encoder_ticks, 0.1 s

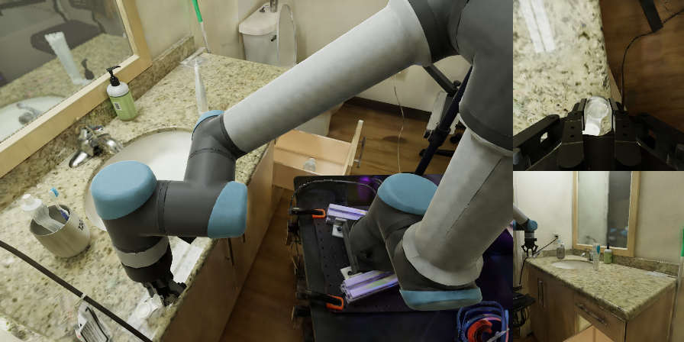R joints -181 -80 117 -130 -83 121, -156 504 59, -11 6 -99, -52 -86 0, 25. Camera -353 322 618, 67 -1 -74, -1 -100 0
-7,1134,3375,571,1099,3420,25

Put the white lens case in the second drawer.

-9,1130,3374,572,1101,3419,0
